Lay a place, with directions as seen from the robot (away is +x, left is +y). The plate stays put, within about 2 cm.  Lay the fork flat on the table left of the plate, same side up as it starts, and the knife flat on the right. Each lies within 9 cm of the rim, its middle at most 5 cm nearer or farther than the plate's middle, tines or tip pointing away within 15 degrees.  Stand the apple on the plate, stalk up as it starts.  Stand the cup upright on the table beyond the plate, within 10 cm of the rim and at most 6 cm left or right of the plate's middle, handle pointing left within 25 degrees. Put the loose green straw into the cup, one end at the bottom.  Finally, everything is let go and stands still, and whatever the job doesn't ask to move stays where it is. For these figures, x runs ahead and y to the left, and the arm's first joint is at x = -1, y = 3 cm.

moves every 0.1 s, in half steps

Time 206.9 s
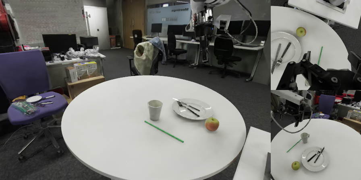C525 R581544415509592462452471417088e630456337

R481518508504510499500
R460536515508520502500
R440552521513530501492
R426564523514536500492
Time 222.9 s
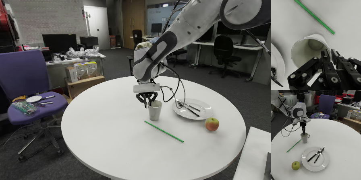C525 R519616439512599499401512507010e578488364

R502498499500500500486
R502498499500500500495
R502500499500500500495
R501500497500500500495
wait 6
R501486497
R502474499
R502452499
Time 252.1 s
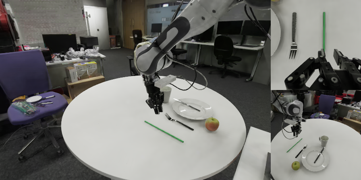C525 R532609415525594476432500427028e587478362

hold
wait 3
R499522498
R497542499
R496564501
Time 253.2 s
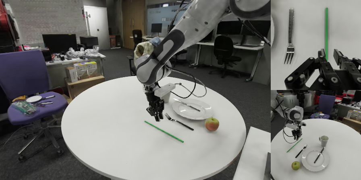C525 R533621414528593476432501427028e583484365

R483556507
R483546507502500506500
R482542505502500506500
R483540504502502506500
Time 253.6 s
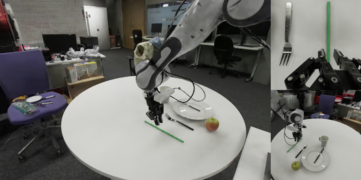C525 R533627415528593476432502426028e580488367

R483536504502502506500
R485534503502502506500
R485530503500502507500
R485526503500502507500
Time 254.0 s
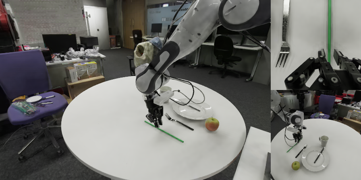C525 R533631415528593476433502426028e579490368

R485524503500502507500
R485522503500502507500
R485520503500502507500
R485516503500502507500
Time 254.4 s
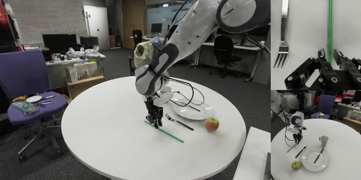C525 R533633415529593476433502426028e578491368

R486514500500502507500
R486512500501502509500
R486510500501502509500
R486508500500502507500
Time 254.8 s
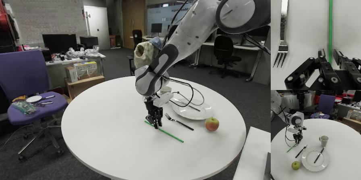C525 R533634415528593477433502426028e578492369

R487508499500502507500
R491508497499502506500
R492506496
R495504496
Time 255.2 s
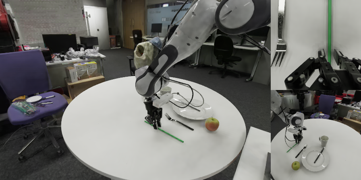C525 R531635415526594477432501427028e578492369

R498500497
hold
hold
hold
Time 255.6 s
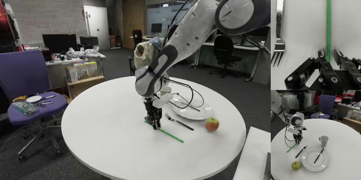C525 R531635415526594477432500427028e578492369

hold
R502498499500500500473
R502498499500500500473
R502498499500500500475
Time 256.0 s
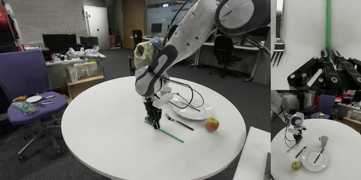C525 R531635415526594477432500427011e578492369

R503498501500500500485
R503498501500500500494
R503498501500500500494
R502498499500500500494
